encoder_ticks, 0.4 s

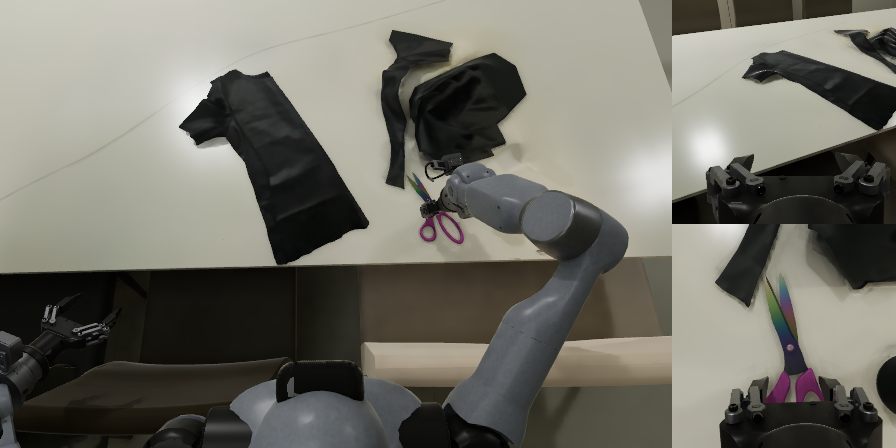R joints -124 -62 47 83 140 -27 -2, 582 -282 11, 27 7 -96, 25 -97 0, 57. L joints 133 -53 -111 -122 -52 34 51, 294 455 230, 76 -31 -57, -37 -93 3, 90. Camera -15 -19 1259, 41 0 -91, -2 -100 -1
634,1345,2585,2989,3636,1744,2028,57,3559,1446,783,659,1451,2440,2624,90

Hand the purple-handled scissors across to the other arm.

634,1344,2580,2990,3637,1749,2026,16,3559,1446,783,659,1451,2440,2624,90
